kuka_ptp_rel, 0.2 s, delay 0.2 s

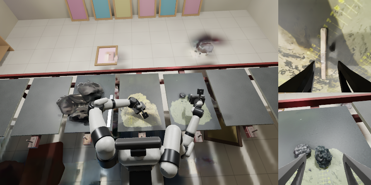R joints 13 19 40 -120 10 50 -30, 481 -477 119, 86 -12 -50, -14 -99 -1, 65. L joints -70 18 -96 -85 -15 7 -56, 393 -1 32, 1 1 -100, -54 84 0, 39. Camera -131 -14 1196, 53 1 -85, -3 -100 -2

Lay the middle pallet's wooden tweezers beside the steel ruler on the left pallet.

R: GRIP(65.7)
L: PTP_REL {A1 0.66, A2 -0.33, A3 0.06, A4 0.95, A5 -0.45, A6 -0.38, A7 0.20}
L: GRIP(39.5)
